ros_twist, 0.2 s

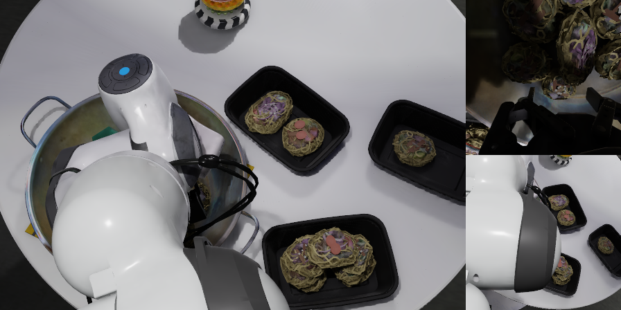R 596 -222 32, -12 -15 -98, 96 -27 -7, 87. Camera 141 -13 1105, 40 -25 -88, -53 -85 0

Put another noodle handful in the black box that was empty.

twist: {linear: {x: -0.005, y: -0.004, z: -0.031}, angular: {x: 0.00, y: 0.00, z: 0.00}}
gripper: {position: 0.086}
